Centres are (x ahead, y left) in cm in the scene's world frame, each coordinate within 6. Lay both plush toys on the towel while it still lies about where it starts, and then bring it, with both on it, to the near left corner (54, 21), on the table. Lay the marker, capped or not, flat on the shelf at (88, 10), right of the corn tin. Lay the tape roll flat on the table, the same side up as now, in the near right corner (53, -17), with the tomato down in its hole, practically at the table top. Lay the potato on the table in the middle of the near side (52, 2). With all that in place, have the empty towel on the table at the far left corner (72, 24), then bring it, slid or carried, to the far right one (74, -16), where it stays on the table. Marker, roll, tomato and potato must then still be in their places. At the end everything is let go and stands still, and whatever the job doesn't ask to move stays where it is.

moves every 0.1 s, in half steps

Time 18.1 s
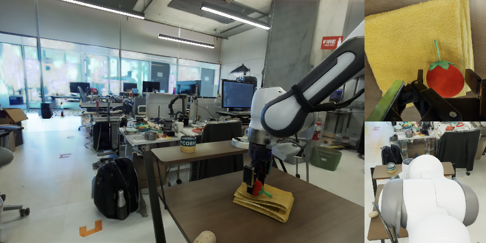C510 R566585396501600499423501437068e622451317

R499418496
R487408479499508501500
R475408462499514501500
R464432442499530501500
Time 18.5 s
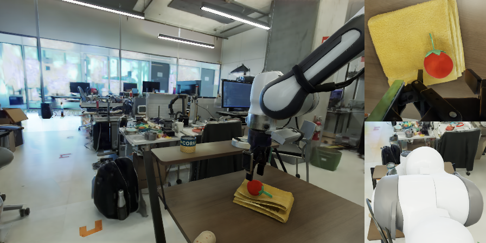C510 R563573396501600500420501440068e622445314

R455456431500542500500
R449478423499550499500
R448490424499554499500
R447494426500556500500
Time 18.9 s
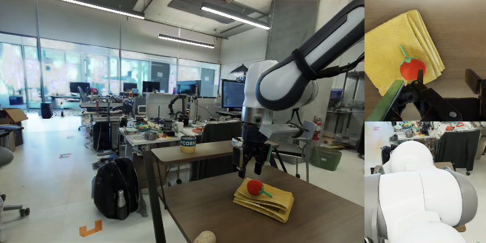C510 R554569386501600498409500459068e618439309

R448494430501556499500
R447494431503556500500
R444494434504556501500
R444496434504556501500
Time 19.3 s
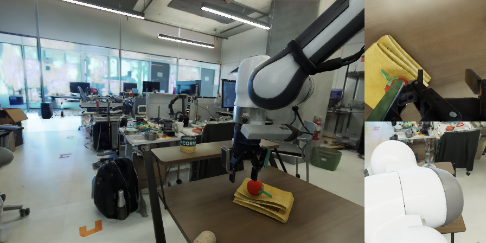C510 R545568376502600497401501484068e612437304

R444500437504556501500
R444502437504558501500
R443504439504558501500
R441506437506558503500
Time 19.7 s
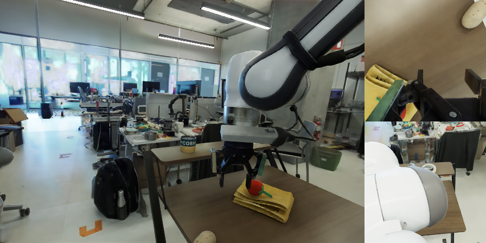C510 R536568366502600497401502511068e606436299

R440508439506556503500
R440510439506556503500
R440512439504556501500
R460512458504542501500
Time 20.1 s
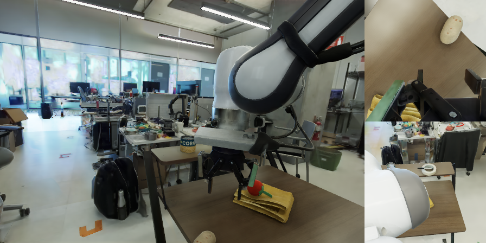C510 R527568356502600497407502537068e601436293

R463514464504538501500
R467516471503536503500
R467518471503536503500
R473518479503526503500
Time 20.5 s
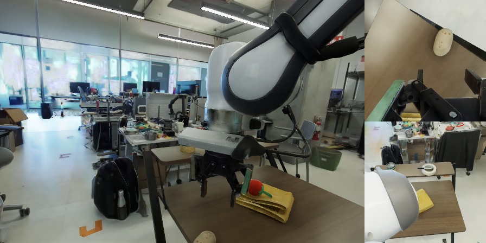C510 R522568350501600497414503551068e598436290

R474518481503522503500
R476520485503520503500
R477522486503520503500
R477522489503518503500
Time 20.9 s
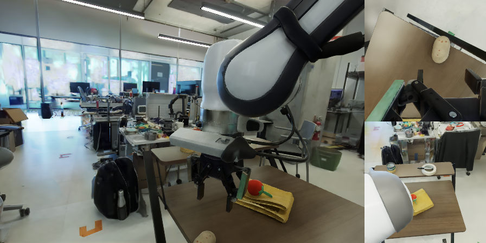C510 R520568347501600497419503558068e597436288

R479522490503518503500
R480522495503514503500
R479522496503514503500
R479522496503514503500
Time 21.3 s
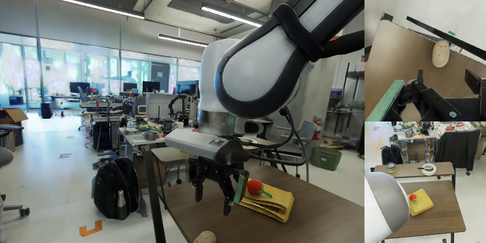C510 R518568345501600497422503563068e596436287

R480522497503512503500
R482520502503508503500
R485520504503506503500
R486520509503506503500
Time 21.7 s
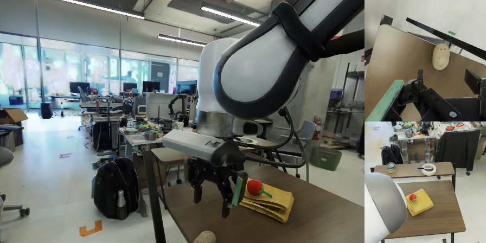C510 R518568343501600497424503565068e595436286

R486520509503504503500
R487520507503504503500
R489518506
R490514504
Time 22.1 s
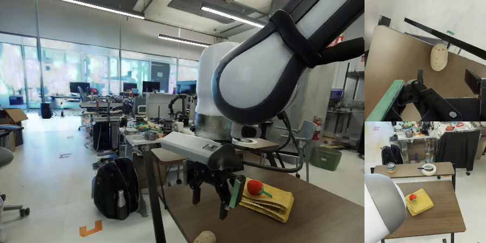C510 R517570344501600498425502566068e594437287

R494508503
hold
hold
R501494499
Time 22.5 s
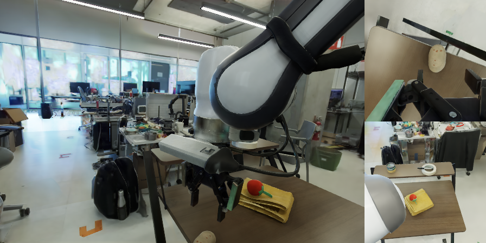C510 R516571345500600499425501566068e594439287

R501496499
R503496497
R503496497
R503496497
R503496497
R503496497
R504496499
R504496499
R504496499
R504506499
R504514499
R506540497
R506564497
R503584500
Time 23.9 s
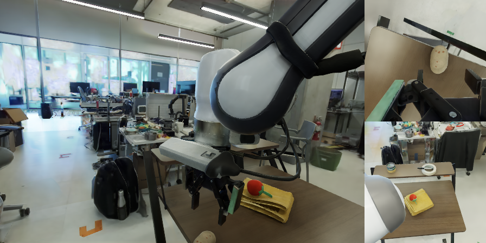C510 R516574344501600498425502566068e593440287

R499590501
R496580504
R490568507
R487554510
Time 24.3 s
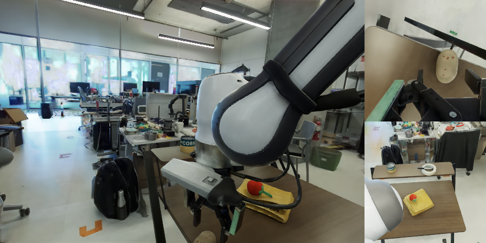C510 R518584343501600498425502566068e591445289

R486546512
R486540512
R486538512
R487534510
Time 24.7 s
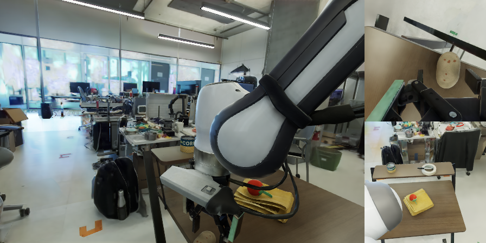C510 R517588343501600498425502566068e590448290

R487534510
R489534509
R489534509
R490530510
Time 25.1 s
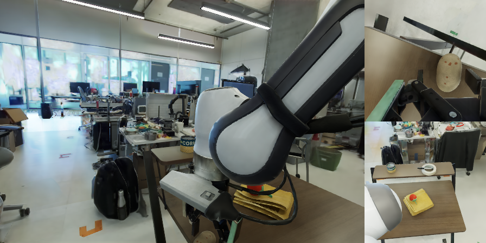C510 R517590343501600498425502566068e589449290

R490524510
R490520510500502503460
R490516510500502503460
R490516510500502503460
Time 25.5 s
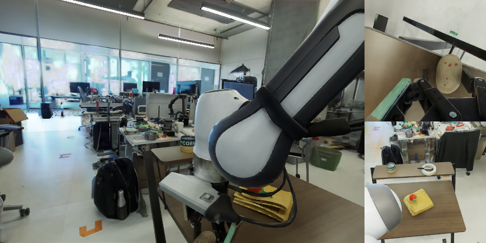C510 R517591343501600499425502566050e589450290

R492516509500502503460
R493516507500500503460
R494512506500500503465
R497508503500500503471
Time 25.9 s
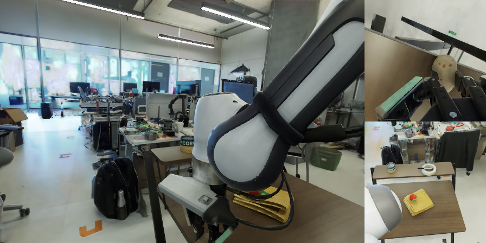C510 R516592344500600499425501566029e588452291

R497504500499500501471
R499504499499500501471
R500504497
R500504497
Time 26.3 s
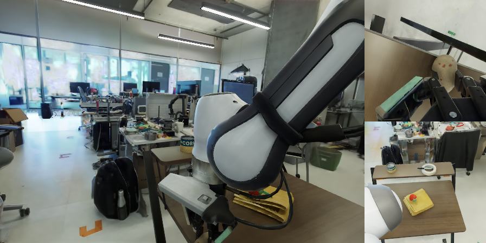C510 R516592345500600499425501567029e588452291

R500504497
R500504497
R500504497
R500504497
R500504497
R500504497
R500492497
R500480497
R500446497
R501412496
R508370500
R518334501
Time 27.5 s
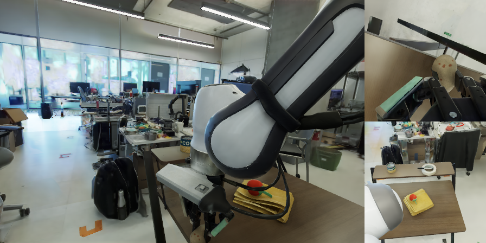C510 R513586346497600500426498567029e590449290

R528356494
R559382505497498494490
R585416519497496492490
R605436533497496492490
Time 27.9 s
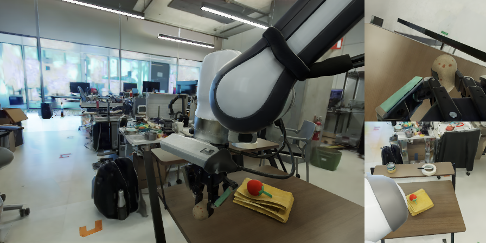C510 R516572349497600500425498566029e594440289

R612452542497496492490
R612458545497496494490
R611462544497496494490
R585464527499496496490
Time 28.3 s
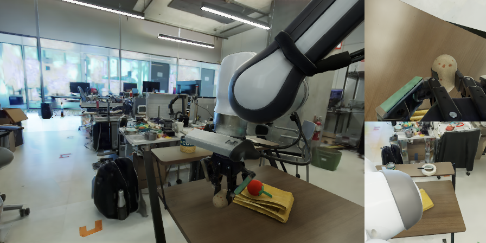C510 R529571358499600499424499565029e600436292

R582464527
R581464529
R590466537500496497490
R575466529
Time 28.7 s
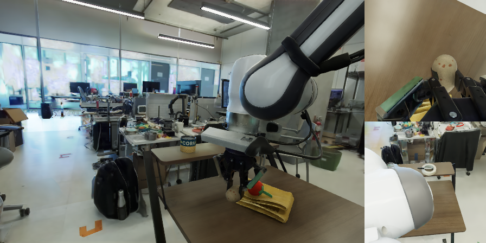C510 R539571365500600499423501564029e603435295

R580466533501496499490
R580466536
R587466540500494500490
R574466530
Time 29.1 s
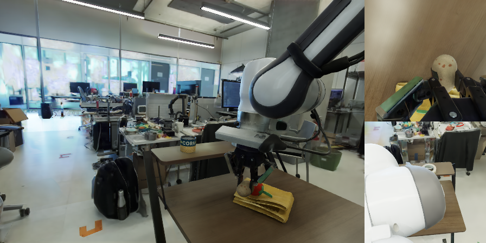C510 R548571372499600499422500563029e607434298

R577466533
R578466534
R585466538501496499490
R571468527
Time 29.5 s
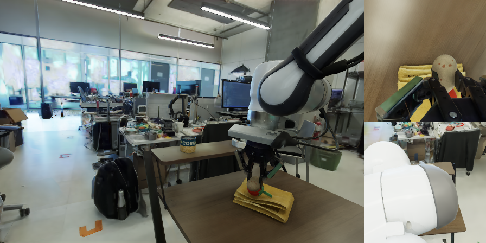C510 R558570379499600499422500562029e611434301

R574468530
R577468533501496499490
R584466540
R570466532500496500490
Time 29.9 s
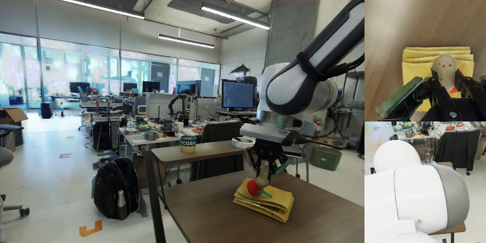C510 R568570385499600499421500561029e614434303

R573466534
R574468539500494500490
R577468544
R577476547
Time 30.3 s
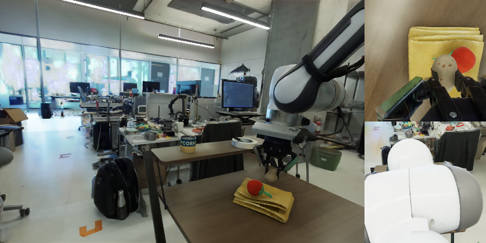C510 R578570392499600499420500560029e618435306

R576486546500496497490
R558508535
R543528525
R524546515
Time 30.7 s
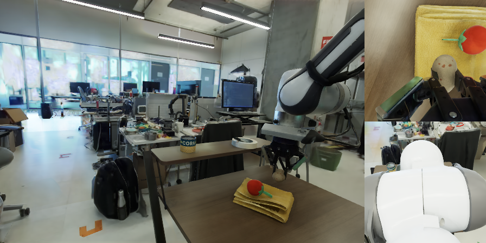C510 R586573397499600499419500559029e621437309

R511550511
R504536510
R504526510
R502516510
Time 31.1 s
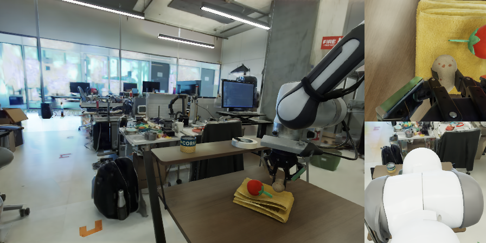C510 R587582397500600498419501559029e620442312

R503510508
R503506508
R503502508
R503500508
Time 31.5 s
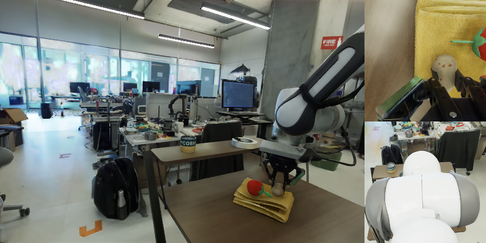C510 R587586397500600498419501559029e619445313

R503500508
R503502506
R504502504
R504502504
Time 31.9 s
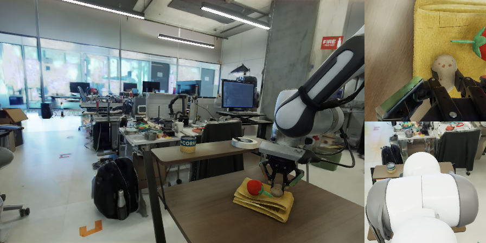C510 R587587398500600499419500559029e619446314

R506500503
R506498503500498500526
R506498503500498500526
R506498503500498500526
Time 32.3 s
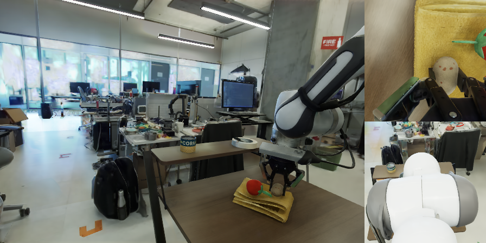C510 R587588397499600499419500559042e619446314

R504496504501498499517
R501488504501498499508
R501484504
R503486503
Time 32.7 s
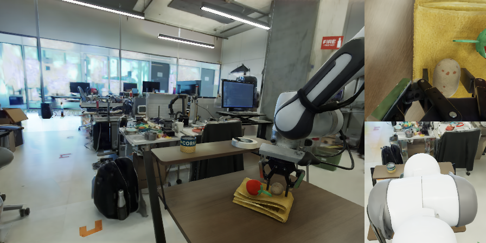C510 R587588398499600499419500558055e619447314

R504488499
R504490496
R506490494
R506492494
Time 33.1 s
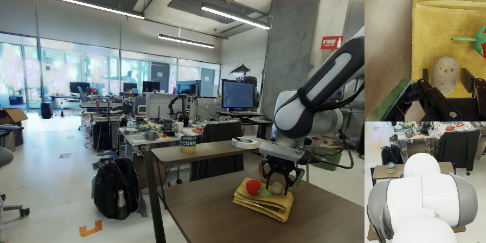C510 R587587399499600500419499558055e619447314

R506494491
R504496490
R503498489
R503500491
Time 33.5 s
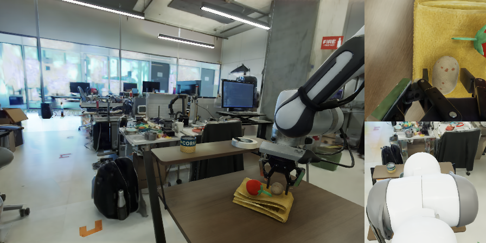C510 R587587398499600499419500558055e619446314

R503500494
hold
hold
hold
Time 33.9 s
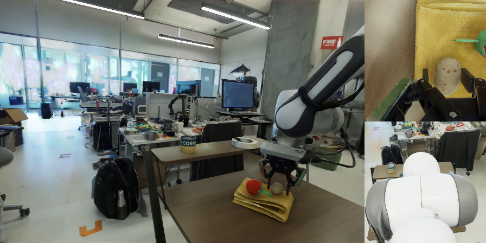C510 R587587398500600499419501558055e619446314

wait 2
R499492501
R499482501
R499456501
R500434500
R510424527500502500510
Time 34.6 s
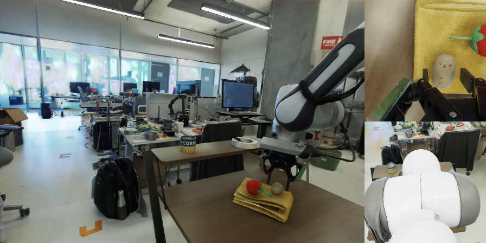C510 R587581399500600499419500558056e620443312

R518424554500504500510
R525450577500506500521
R527478590500506500513
R522502589499504501511
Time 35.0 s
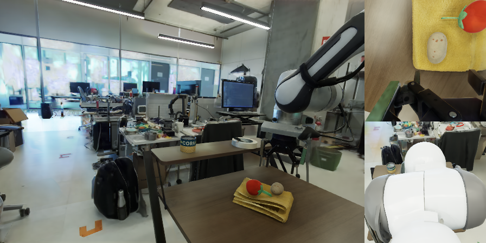C510 R591571406501600499420501560077e622441312

R514520575
R508530569500502503509
R502530564500502503509
R499528558500500503509
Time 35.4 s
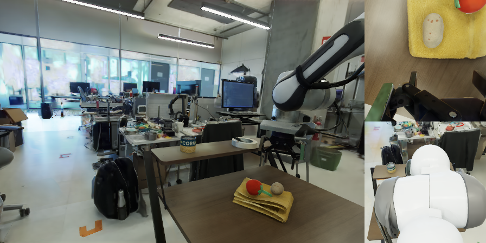C510 R594571414501600498421502562087e623446315

R498524554
R498522548
R499520544500500503500
R499520541
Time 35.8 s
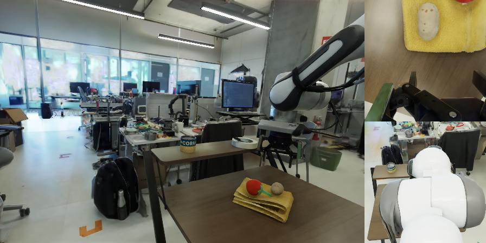C510 R594572418501600498421502562087e623450317

R501520540
R501520540501502504500
R499520533
R499520527
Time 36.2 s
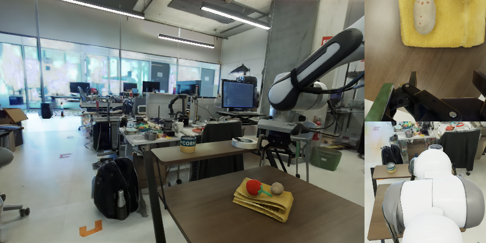C510 R595572421501600499422502562087e623452318

R496520521
R495520517
R495518517
R495516514
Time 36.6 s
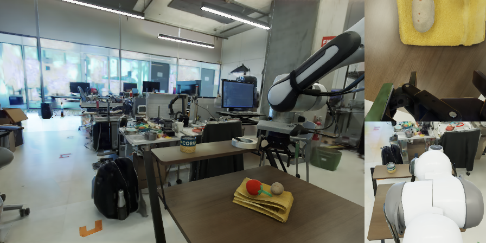C510 R595573422501600499422502562087e623454319

R494512511
R493506507
R493500502
R493496499
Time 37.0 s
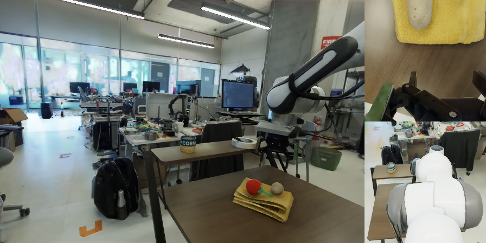C510 R595575424500600499422501562087e624456320

R496496496
R497496494
R500498494
R501498496
